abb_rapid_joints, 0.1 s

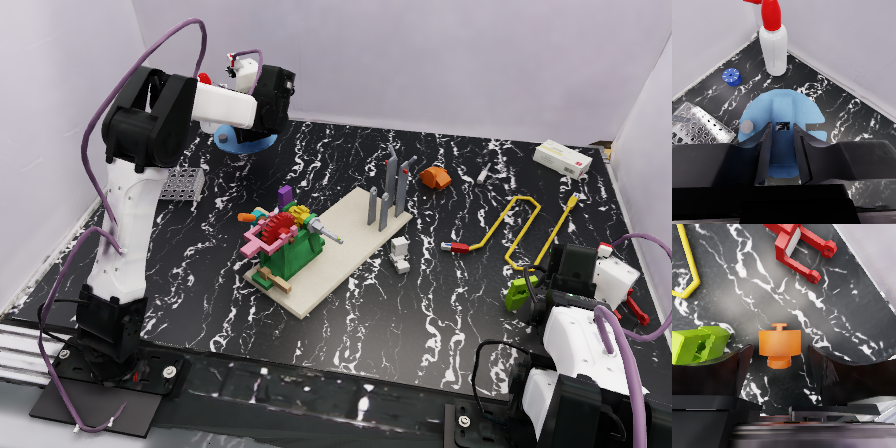R joints -9 37 8 -20 21 22, 175 -382 19, 55 -45 -70, -63 -78 0, 88. L joints -15 126 91 -4 -51 -31, 552 270 100, 68 62 -39, 67 -74 -1, 32. Camera -351 -97 716, 71 13 -69, 18 -98 0
T_ROB_R: MoveAbsJ [-8.9,37.3,7.9,-20.1,20.6,22.4], vmax, fine, tool0;
T_ROB_R: g_MoveTo 88.5;
T_ROB_L: MoveAbsJ [-15.2,126.2,91.2,-4.5,-51.5,-31.1], vmax, fine, tool0;
T_ROB_L: g_MoveTo 31.9;

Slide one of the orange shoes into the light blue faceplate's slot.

T_ROB_R: MoveAbsJ [-9.3,37.3,8.1,-20.3,19.8,21.8], vmax, fine, tool0;
T_ROB_R: g_MoveTo 88.8;
T_ROB_L: g_MoveTo 0.0;
